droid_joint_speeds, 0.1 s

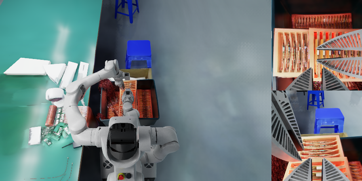R joints -70 13 -32 -126 -1 -57 -33, 504 -2 -68, 80 1 -60, -1 -100 -3, 21. L joints -21 30 80 -92 -2 57 -76, 521 39 -43, -3 -19 -98, -100 2 2, 19. Camera -178 -40 1203, 48 -2 -88, -2 -100 2

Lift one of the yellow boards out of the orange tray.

[0.09, 0.04, 0.01, 0.12, 0.04, 0.01, -0.10, 0.81, 0.00, 0.00, 0.00, 0.00, 0.00, 0.00, 0.00, 0.84]
